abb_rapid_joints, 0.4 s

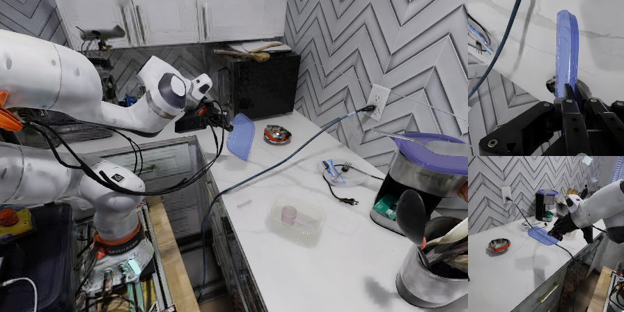R joints 34 -49 -17 -164 -63 149 30, 421 113 187, 70 -4 -71, -37 83 -42, 7. Camera 114 -558 577, 36 74 -57, 90 -44 -1
MoveAbsJ [34.2,-49.0,-17.3,-164.5,-62.5,149.0,30.4], vmax, fine, tool0;
g_MoveTo 6.8;

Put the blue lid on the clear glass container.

MoveAbsJ [37.3,-53.1,-29.5,-157.5,-44.7,139.6,19.6], vmax, fine, tool0;
g_MoveTo 0.0;
